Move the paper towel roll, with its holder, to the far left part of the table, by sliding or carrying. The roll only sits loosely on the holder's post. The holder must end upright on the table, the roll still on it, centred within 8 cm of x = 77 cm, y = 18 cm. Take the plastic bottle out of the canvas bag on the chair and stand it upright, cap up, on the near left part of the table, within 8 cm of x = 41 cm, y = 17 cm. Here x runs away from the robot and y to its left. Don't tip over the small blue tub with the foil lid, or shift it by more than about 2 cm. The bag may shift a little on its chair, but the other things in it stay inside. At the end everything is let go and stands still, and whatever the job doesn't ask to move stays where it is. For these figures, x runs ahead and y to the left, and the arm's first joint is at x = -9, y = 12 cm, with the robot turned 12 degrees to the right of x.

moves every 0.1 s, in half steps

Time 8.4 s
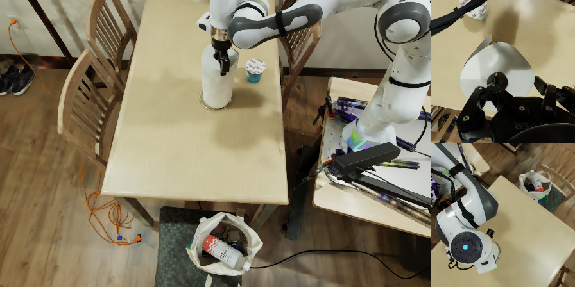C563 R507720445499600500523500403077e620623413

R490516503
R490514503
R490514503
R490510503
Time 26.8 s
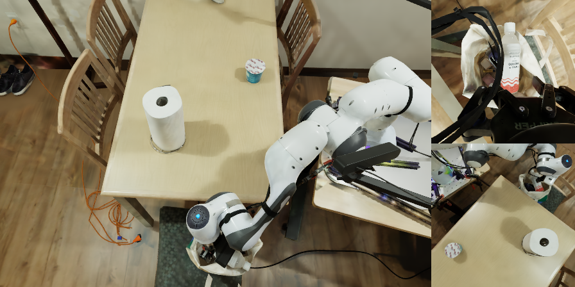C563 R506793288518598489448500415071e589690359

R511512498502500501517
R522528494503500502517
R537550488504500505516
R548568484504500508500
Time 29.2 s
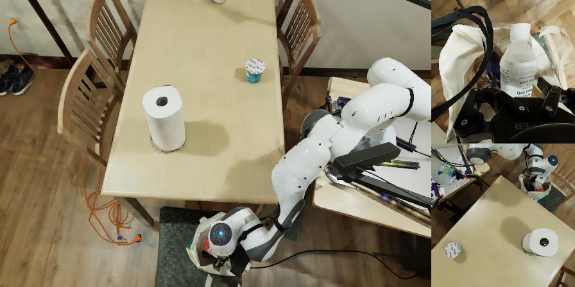C563 R516816284510599494447500415087e592695353

R503502500
hold
hold
hold
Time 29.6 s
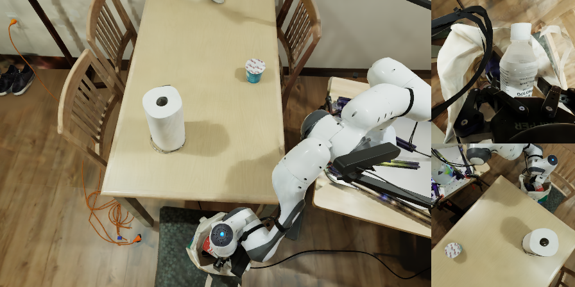C563 R516817284509599494448500415087e592695353

hold
R503496500
R502496501
hold
R500496503
R500496503
R500496503
R500496503
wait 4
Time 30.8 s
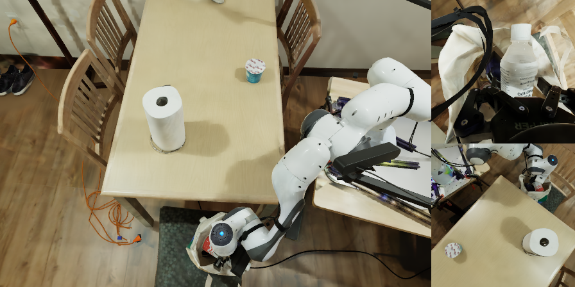C563 R516816284510599494447500415087e592694353

hold
hold
hold
hold
R498502499500500500460
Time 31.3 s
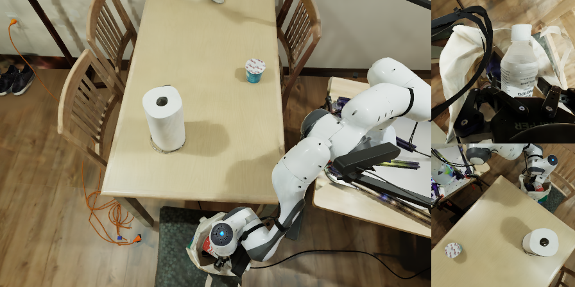C563 R516816284510599494447500415087e592694353

R498502499500500500460
R498502499500500500460
R498502499500500500460
R503504500501500498460
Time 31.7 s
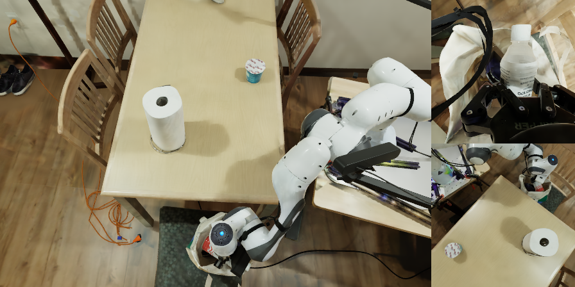C563 R516816284509599494447500415058e592694353

R503504500501500498460
R500504500501500498460
R500504500
R500504500
R500504500
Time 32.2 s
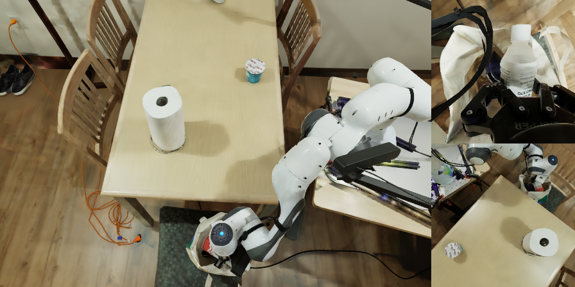C563 R516816284510599494448500415058e592694353

R500504500
R500486497498500496490
R500470497493500492490
R498436496488500486490
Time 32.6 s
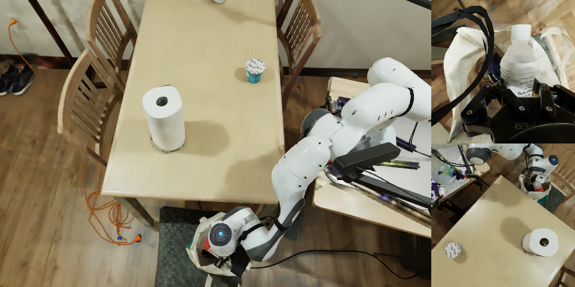C563 R517815284512599494447502415058e592694354

R495406496483500479490
R491364498476500469490
R490334500471498463490
R489320504466500459490
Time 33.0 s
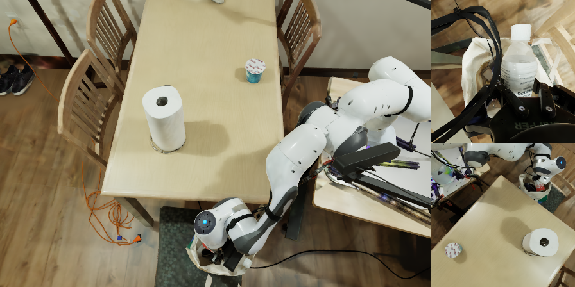C563 R516799285527595487446503416058e589690359

R488320509463502459490
R495334526458510466490
R498348542456518472490
R512372567457528480490
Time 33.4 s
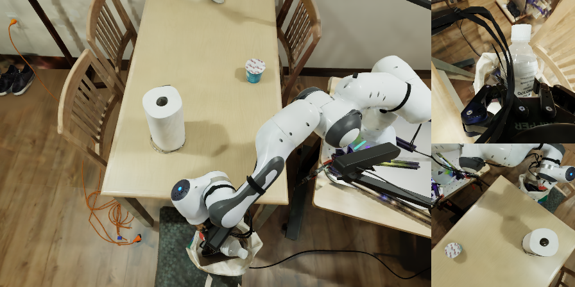C563 R512776290540585467440498420058e585682370

R529384590461534485490
R543394606464538491490
R554400617466542495490
R562406623468544496490
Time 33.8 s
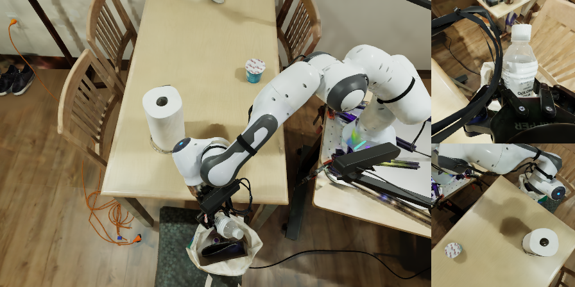C563 R511761303537573443425488435058e585662387

R563410626471546498490
R557424619476544499490
R552434610478542499490
R544450591484536501490
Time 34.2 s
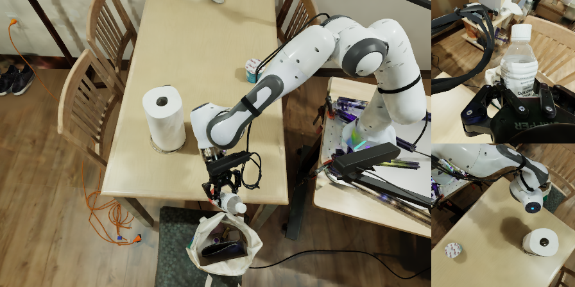C563 R515750318528563428414483452058e593646401

R539460588483536502490
R535464587482540501490
R529472575485534503490
R529480585483538502490
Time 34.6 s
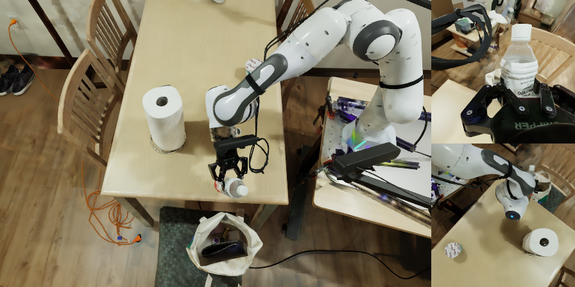C563 R518744331516553417406481470058e600637409

R527484591482542501490
R526490575486536502490
R527498583486538502490
R529500587484540501490
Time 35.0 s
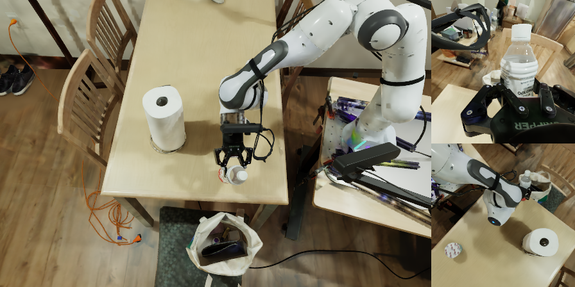C563 R519743341502544410403481489058e605634414

R527498571487534500490
R529500580484536501490
R527500586483540499490
R525498572486534502490
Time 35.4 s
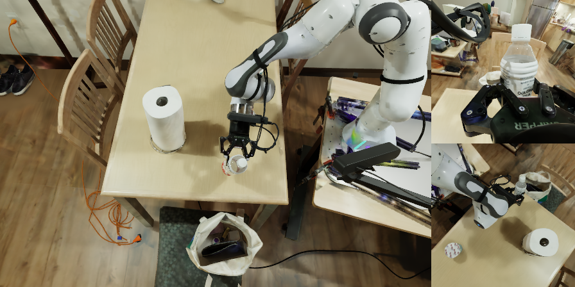C563 R521744351488534407402482507058e608632419

R528500582484536501490
R527500591483540499490
R523498575487534500490
R527502583486538499490
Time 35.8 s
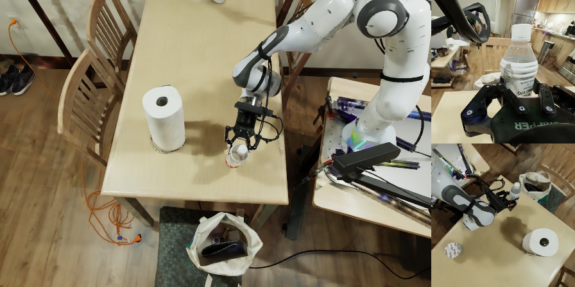C563 R523745362474525407404486523058e610632425

R527502591484542498490
R524502574488534499490
R527504583487538497490
R525504589484542498490
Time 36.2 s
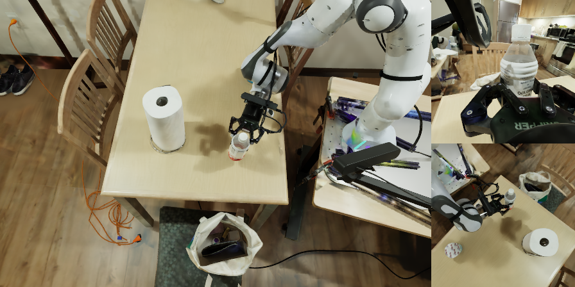C563 R524746372460516410408491539058e613632429

R523504573487536497490
R527510581486538499490
R524512584484538498490
R520514573487536497490
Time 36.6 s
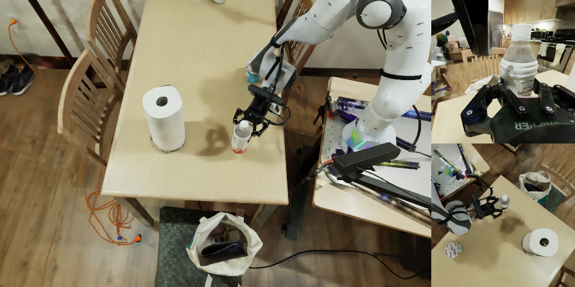C563 R526745383447509415415497553058e615633433

R519526565491528498490
R517536553496522499490
R514540544498516499490
R512538537500514500490
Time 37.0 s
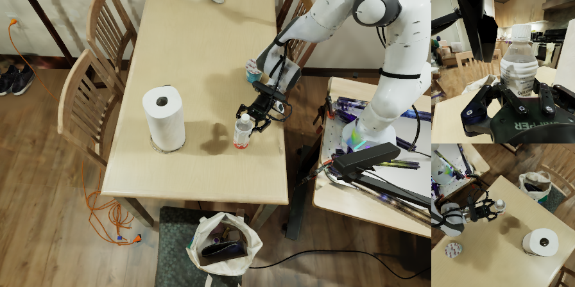C563 R528749389441506419419501559058e615635437

R510534533502512501490
R507526528502510501490
R505524526503510502490
R505524524503508502490
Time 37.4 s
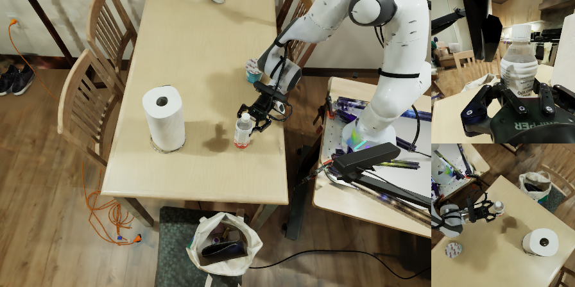C563 R529751392440506420420502561058e614637439

R506526525503508502490
R508526526503506502490
R508526526503506502490
R509522522503506502490
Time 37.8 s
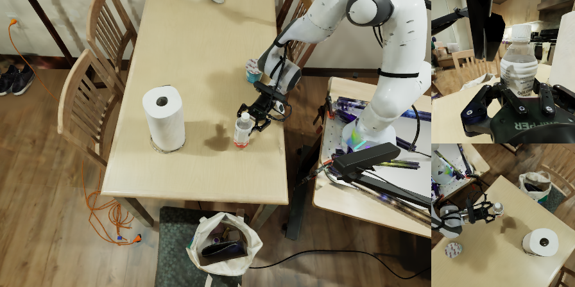C563 R529753393439505421421502562058e614638440

R509520517
R509516514
R510514513
R510512513
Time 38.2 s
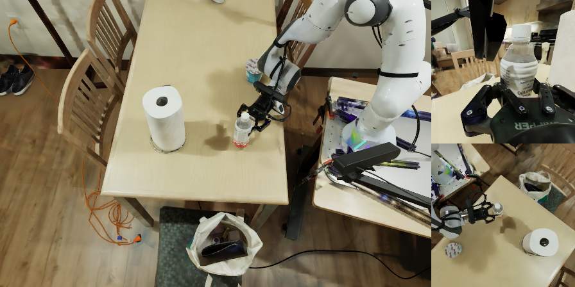C563 R528754394438505422422502562058e613639441

R510512513
R509512512
R510510507
R509506502
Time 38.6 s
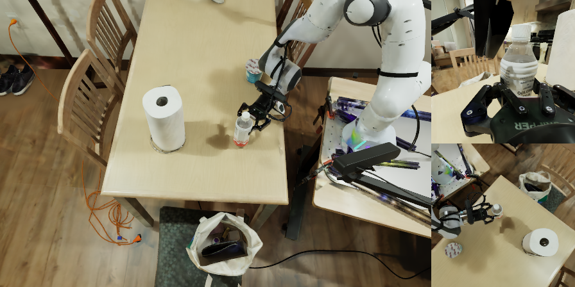C563 R529755396437505423422500563058e614639442

R507502498
R505500496
R502498497
hold
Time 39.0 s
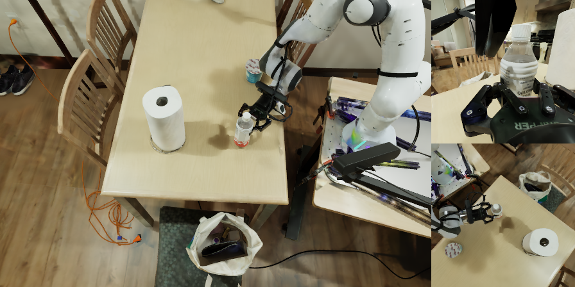C563 R530755395437505423423500563058e614639442

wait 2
R501504498
R501510498
R501512498
R498518499
R498524499
R497526500
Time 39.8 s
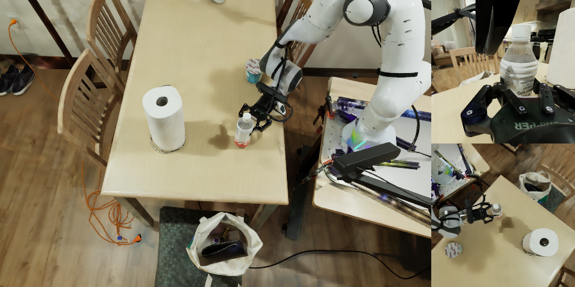C563 R530756395437506423423500563058e613640443

R497530500
R494532501
R493530502
R490530503
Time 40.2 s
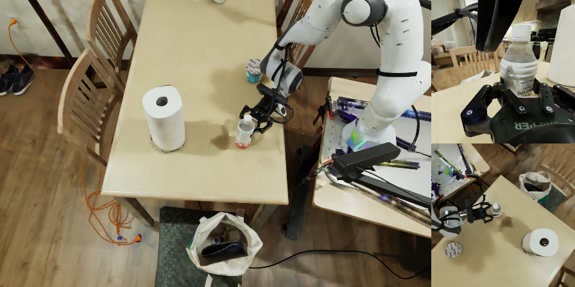C563 R531758395437506423423500563058e613641444

R489532504
R486532505
R500500500
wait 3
R500500500500500500530
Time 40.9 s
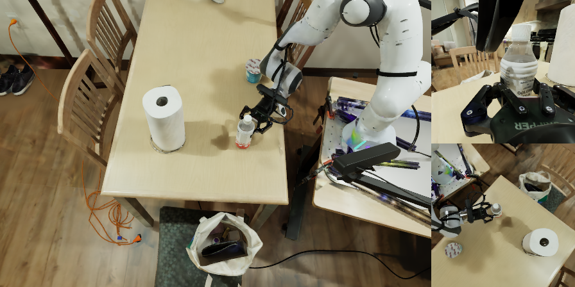C563 R531759395437505423423500563058e612642444

R500500500500500500530
R500500500500500500530
R500500500500500500523
R500500500500500500510
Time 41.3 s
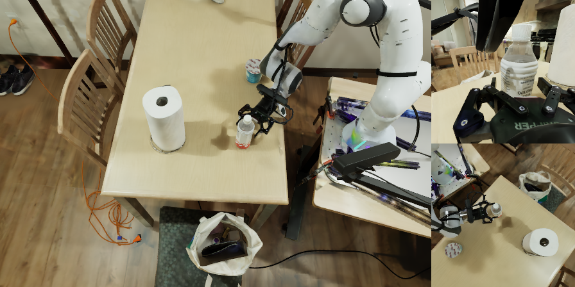C563 R531759395437505423423500563088e612642444

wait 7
R510498510
R519494522
R534488538
R544478551
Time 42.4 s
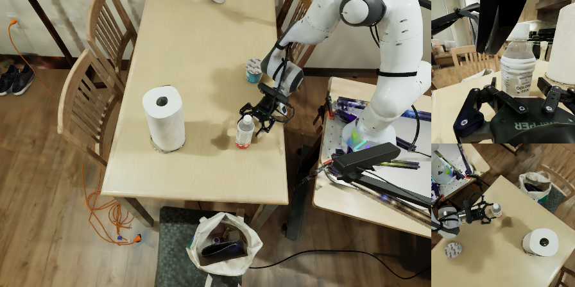C563 R534759398437506423422500563087e613641444

R537476543
R542462550
R546450552
R547446551
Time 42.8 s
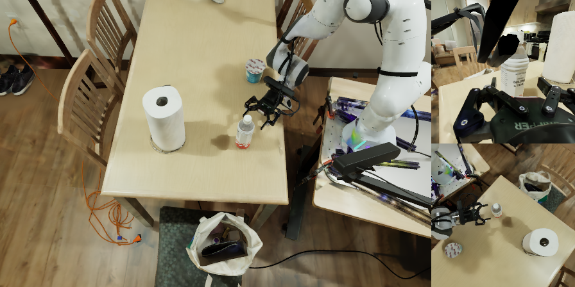C563 R539756405437505423423498563087e617639445

R544444551
R532456534
R519470517
R512480504496500495500
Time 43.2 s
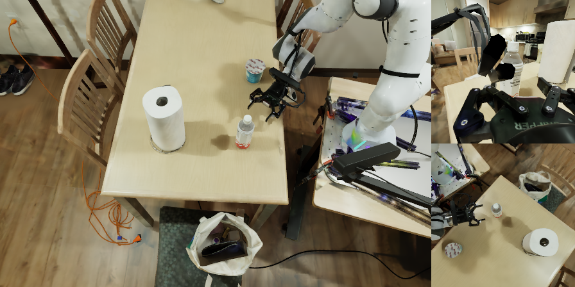C563 R543752410436505423423497564087e622635444

R508488499496498495500
R506490499496498495500
R504490501496500495500
R503490502
